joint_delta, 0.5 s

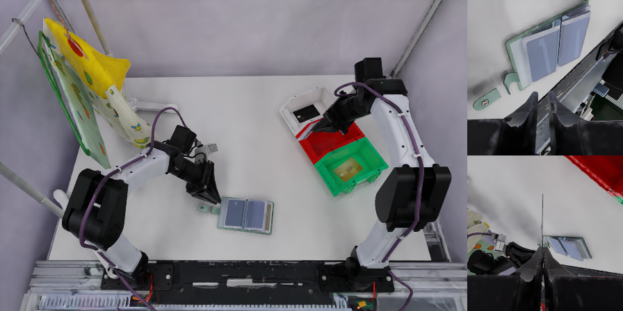R joints 1 103 97 -64 -25 45, 380 -205 193, 30 43 -85, -56 -64 -52, 0. L joints -22 96 55 -38 42 -17, 212 86 71, -12 -68 -72, -11 -71 69, 11. Camera -134 2 972, 48 3 -88, 1 -100 -3

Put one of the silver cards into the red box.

R454630658418577498499 L501503500505496498501
